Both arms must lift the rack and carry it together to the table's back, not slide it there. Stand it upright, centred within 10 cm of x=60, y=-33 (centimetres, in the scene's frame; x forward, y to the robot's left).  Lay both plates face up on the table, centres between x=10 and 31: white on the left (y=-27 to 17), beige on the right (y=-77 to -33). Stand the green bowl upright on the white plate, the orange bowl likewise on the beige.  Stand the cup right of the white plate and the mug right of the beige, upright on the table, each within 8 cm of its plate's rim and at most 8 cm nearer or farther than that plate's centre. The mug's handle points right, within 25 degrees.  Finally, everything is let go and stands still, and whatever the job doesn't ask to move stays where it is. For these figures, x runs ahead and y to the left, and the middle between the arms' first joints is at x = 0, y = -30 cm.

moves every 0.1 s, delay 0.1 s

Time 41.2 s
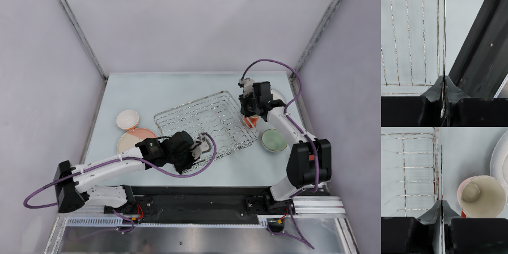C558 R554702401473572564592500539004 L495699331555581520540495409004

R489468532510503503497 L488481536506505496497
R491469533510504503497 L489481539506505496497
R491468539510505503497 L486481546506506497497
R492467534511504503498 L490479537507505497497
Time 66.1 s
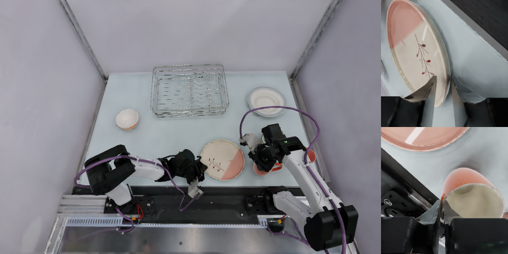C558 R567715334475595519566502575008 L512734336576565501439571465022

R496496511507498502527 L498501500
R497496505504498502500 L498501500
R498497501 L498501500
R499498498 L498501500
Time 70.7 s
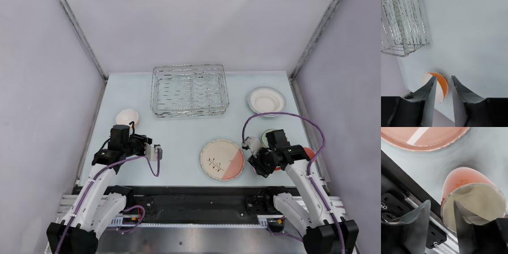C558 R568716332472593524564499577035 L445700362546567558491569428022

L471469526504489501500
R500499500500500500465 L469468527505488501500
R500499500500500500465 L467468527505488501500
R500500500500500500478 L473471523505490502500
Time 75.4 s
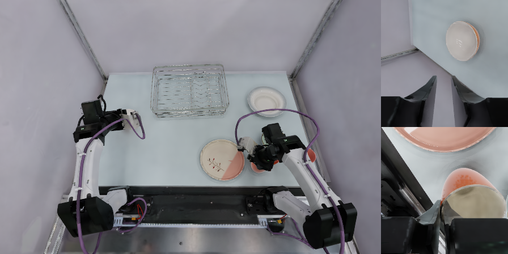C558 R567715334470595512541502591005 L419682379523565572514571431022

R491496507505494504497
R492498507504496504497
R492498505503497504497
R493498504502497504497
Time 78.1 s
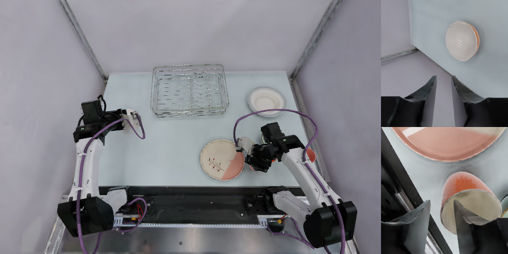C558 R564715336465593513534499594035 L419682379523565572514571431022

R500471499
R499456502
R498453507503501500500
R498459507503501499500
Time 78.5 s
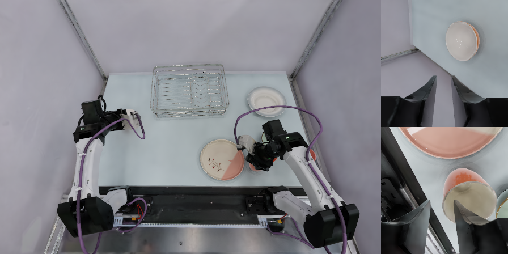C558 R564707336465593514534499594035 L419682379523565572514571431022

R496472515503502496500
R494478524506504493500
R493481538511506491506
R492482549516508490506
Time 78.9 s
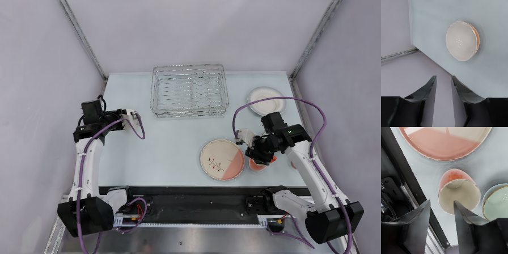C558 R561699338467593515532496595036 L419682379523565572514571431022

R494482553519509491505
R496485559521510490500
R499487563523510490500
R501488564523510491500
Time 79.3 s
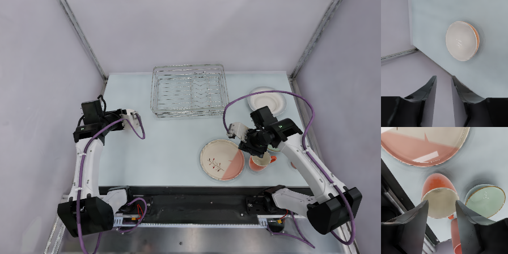C558 R559698348477594526533483593041 L419682379523565572514571431022

R503490567524509491500
R505491568525509491500
R506492566525508491500
R509496565525507490500
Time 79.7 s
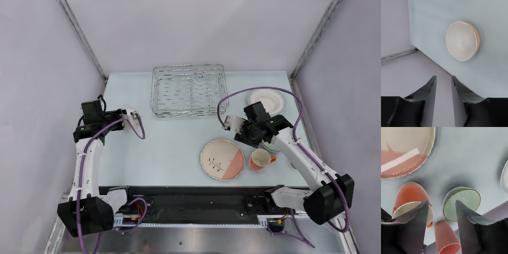C558 R559699363486590541536466587041 L419682379523565572514571431022

R512501564525507490500
R514503561524507489500
R516504561524507489500
R520502562526507489500
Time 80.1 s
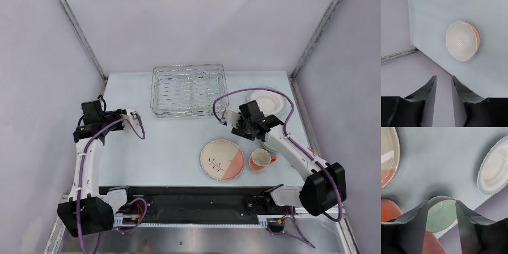C558 R560703376495584554534450580041 L419682379523565572514571431022

R521501558525508490500
R525503556525508490500
R527503555526508490500
R524499545523507492500
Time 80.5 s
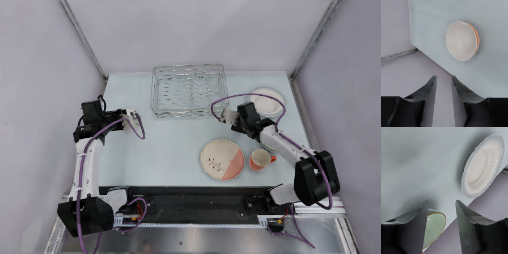C558 R564710388503575566531436571041 L419682379523565572514571431022

R527500539523507491500
R528499535524507492500
R525496529521507493500
R527499526520507493500
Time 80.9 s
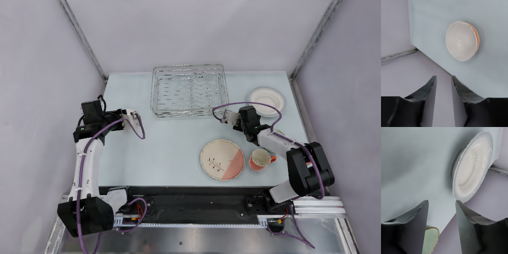C558 R571718395511565575526425561041 L419682379523565572514571431022

R524494525520507494500
R523493523520507495500
R523494521517507495500
R521491520516506496500
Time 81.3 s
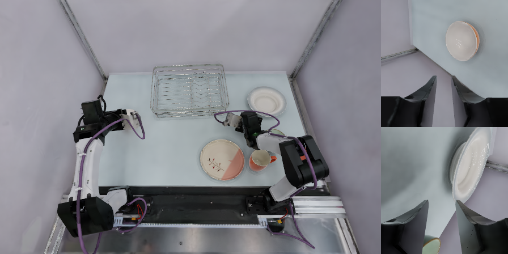C558 R574722398514558580524419554041 L419682379523565572514571431022

R519489520515506497500
R519489517514506497500
R516489514512506498500
R515489513511506498500
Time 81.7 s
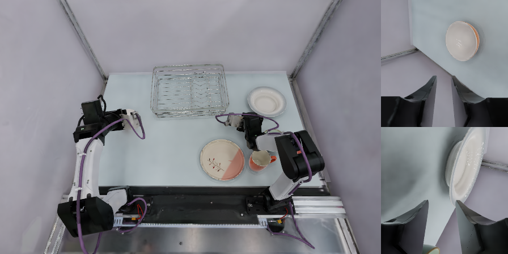C558 R577723401516552584522416549041 L419682379523565572514571431022

R515490513510506498500
R516492514509506498500
R516493512508506499500
R514490511508506499500
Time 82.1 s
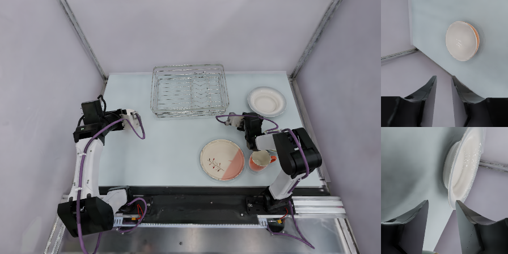C558 R578724403517550585521414546041 L419682379523565572514571431022

R512487510508505499500
R510487509508505499500
R510488508507505499500
R510489508507505500500
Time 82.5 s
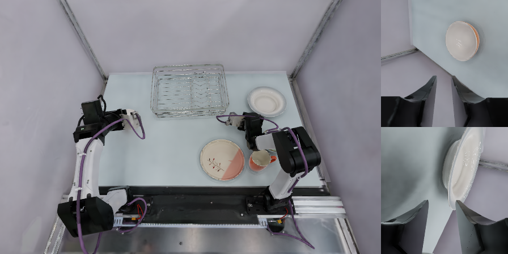C558 R579724404518549586521413545041 L419682379523565572514571431022

R510489507506505500500
R508490506505504500500
R504491505504502500500
R500494504
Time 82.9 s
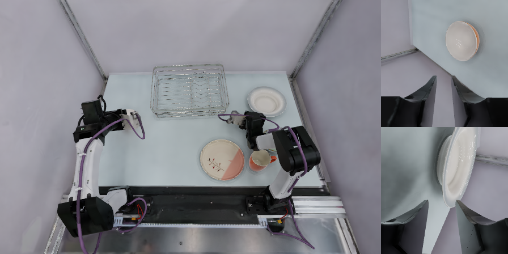C558 R582723405521545587523411541041 L419682379523565572514571431022

R499496503
R499498503
R499499502
R499499502
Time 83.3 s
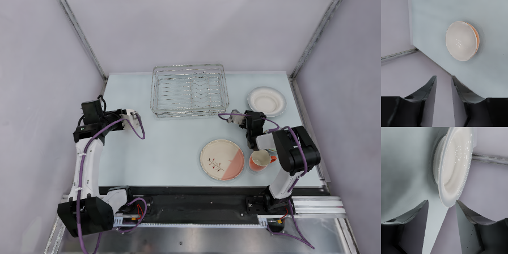C558 R582722405521544587523411539041 L419682379523565572514571431022

hold
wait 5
R504503503
R508505506
R512511514
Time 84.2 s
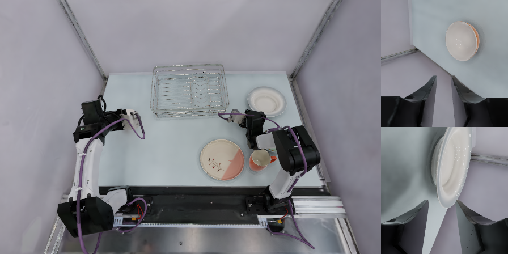C558 R582721406522544587523411539041 L419682379523565572514571431022

R511514519
R505510517
R503507517502497501500
R501504517503497501500
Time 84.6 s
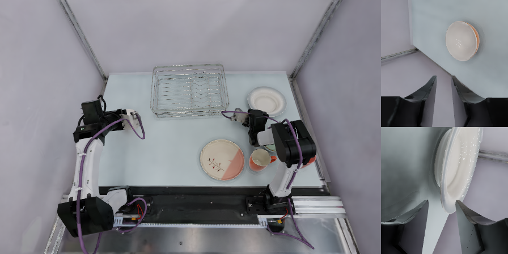C558 R587727410524546585523412541041 L419682379523565572514571431022

R502503518503497501500
R502504515502498501500
R501503512502498501500
R500502511502498501500
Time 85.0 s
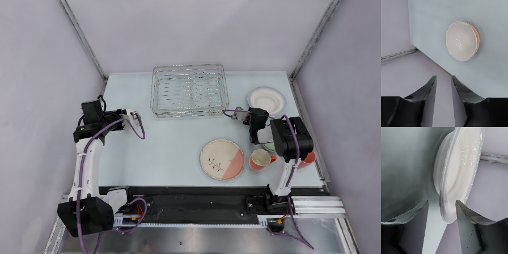C558 R589729414524546586523412541041 L419682379523565572514571431022

R500503510502497501500
R499502508502498501500
R500502508502498501500
R499502509502498501500
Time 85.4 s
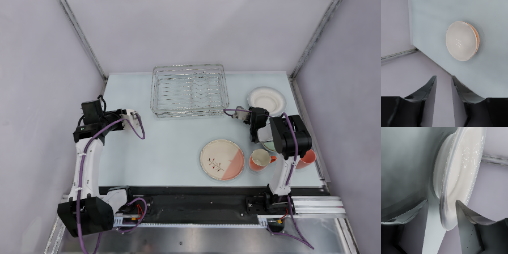C558 R590730416524546586523412541041 L419682379523565572514571431022

R499501509502498501500
R499500506
R497499504
R496498503502498501500
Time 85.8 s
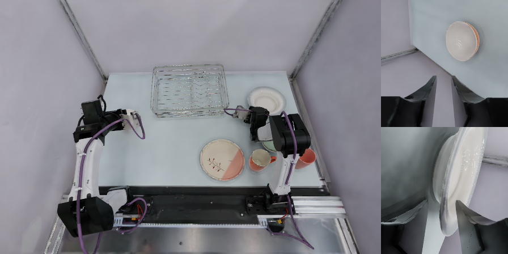C558 R591731417524545586523411541041 L419682379523565572514571431022

R496498503
R497498503
R497499502
R498500501
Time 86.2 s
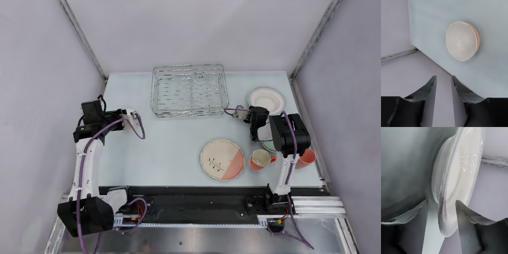C558 R590731418522544587523411540041 L419682379523565572514571431022

hold
R499501499500499500460
R500501499499500500460
R500501499499500500473
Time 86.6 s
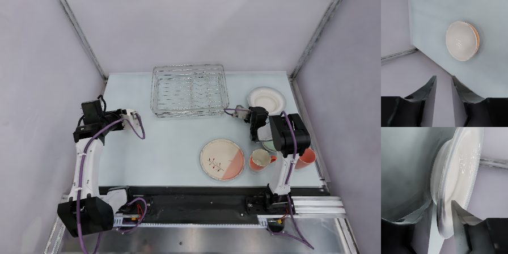C558 R590731419521544587523411539010 L419682379523565572514571431022

R501501498499501500491
R501500499500501500491
R501500499500501500491
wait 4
R501495499
R500490500
R500482500
R500474500
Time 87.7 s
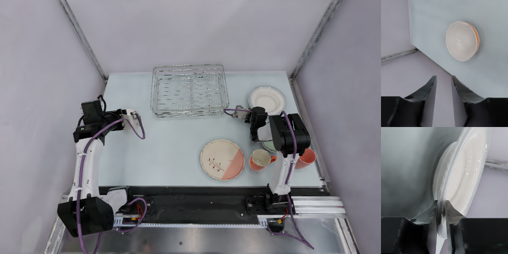C558 R590731418521544587523411540010 L419683379523565572514571431022

R498463498501500500491
R496451500503499500491
R491439500506497500491
R487432499507495500491
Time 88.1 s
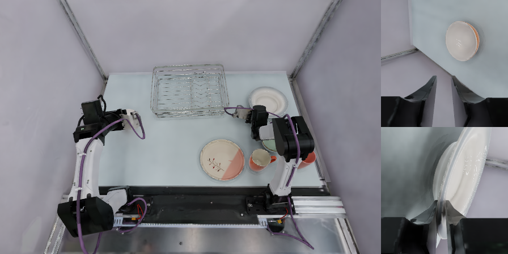C558 R590726415521549584523413545010 L419683379523565572514571431022

R486439500507494500491
R482441499506492500491
R479443498505489500491
R478441495504487499491
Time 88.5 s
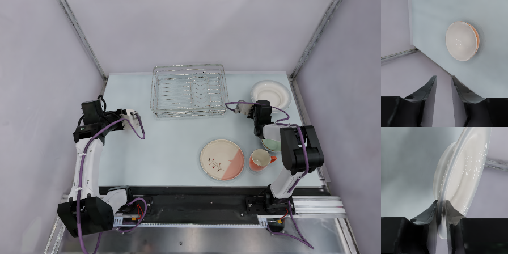C558 R588714414518547586522413543010 L419683379523565572514571431022

R474437493505486499491
R469436491506485499491
R468444491505486499491
R464452488504486499491
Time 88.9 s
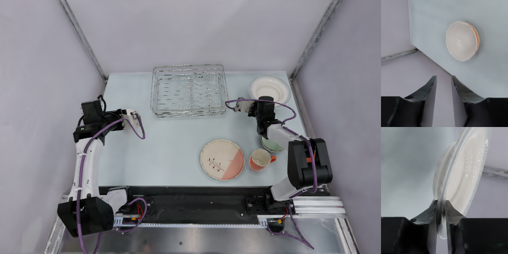C558 R583701410510547588519412544010 L419683379523565572514571431022

R462457486503486499491
R459457483503485499491
R467462488505488499491
R467461488506488499491
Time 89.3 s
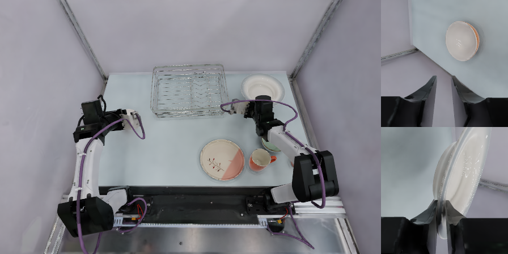C558 R574694405500548587514413548010 L419683379523565572514571431022

R465463486506488499491
R458462482506487499491
R466462486507489500491
R466461486507490500491
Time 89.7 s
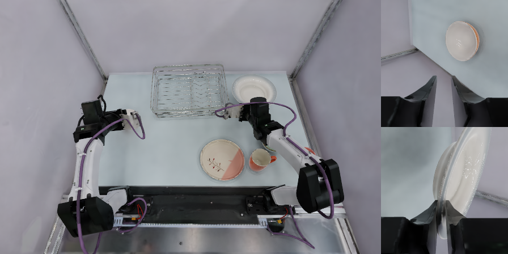C558 R563691400490549586508414550010 L419683379523565572514571431022

R467463486507491500491
R462464482507489500491
R467467485507491501491
R469467485507492502491
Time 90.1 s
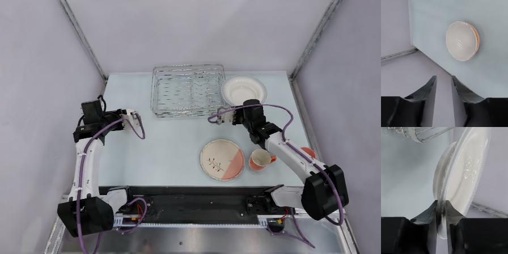C558 R551687393479549584501414551010 L419683379523565572514571431022

R469467485507493502491
R462466481507491502491
R468467485507492503491
R470467485507493504491
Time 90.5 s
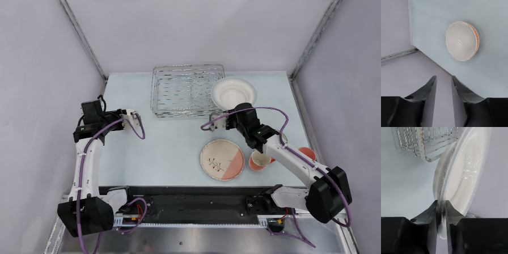C558 R542685389473550582496414551010 L419683379523565572514571431022

R470467485507494504491
R464468482507492504491
R468469484507493504491
R469470485507493504491
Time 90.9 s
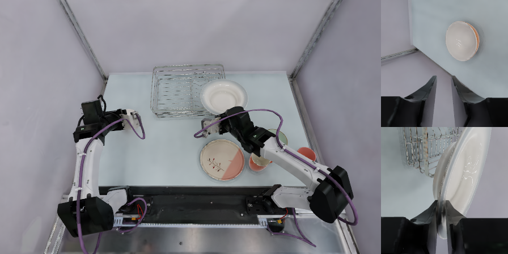C558 R530682382463550579490414550010 L419683379523565572514571431022

R470471486506494504491
R462472483506492504491
R468474487506493504491
R467478488505493504491
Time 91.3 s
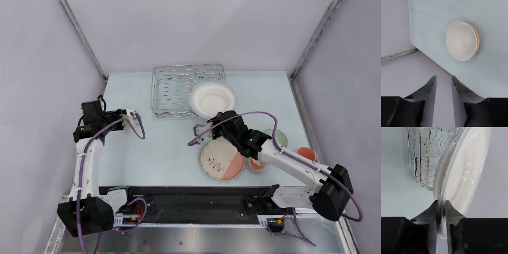C558 R522679377457548576487413548010 L419683379523565572514571431022

R466483488504494503491
R459482485504492504491
R464481487504493504491
R465482487505493505491
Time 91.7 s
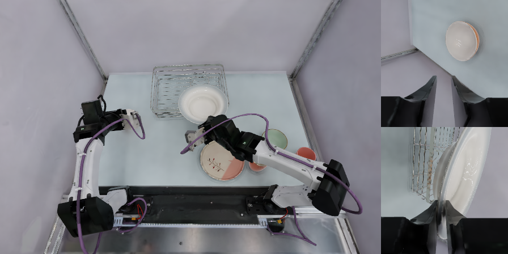C558 R512680372450549572482413547010 L419683379523565572514571431022

R464482488505493505491
R456483485505491505491
R462480489505492506491
R461481490506493508491
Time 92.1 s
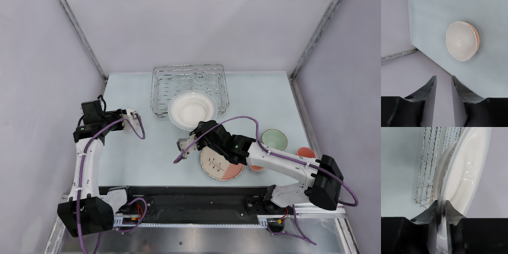C558 R502682367445551566476415546010 L419683379523565572514571431022

R460482490506492509491
R452485486506490509491
R459483488505491508491
R460486489505491509491
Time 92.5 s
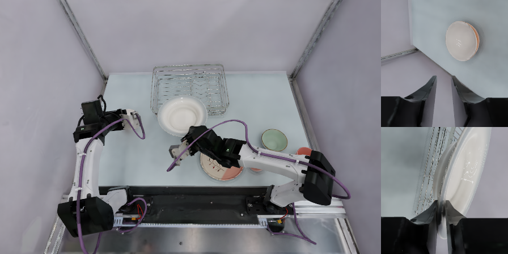C558 R493685363440552562472415544010 L419683379523565572514571431022

R459488490505490509491
R457491489506489510491
R457501487505487509491 L500505501498499500500
R459508488505486509491 L501510503497499499500
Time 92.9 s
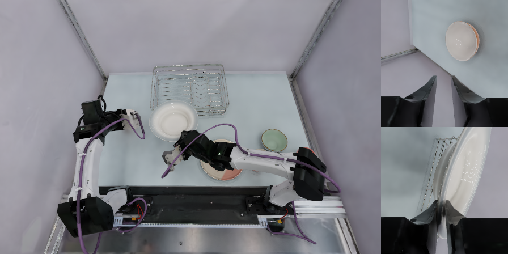C558 R483690359435551556470415542010 L419683379523565572514571431022

R467507490505488508491 L501512503496499499500
R473519491505488506491 L501519505493497499508
R476524491505487505491 L501526507489496498508
R476527492505486506491 L501530508487495498506
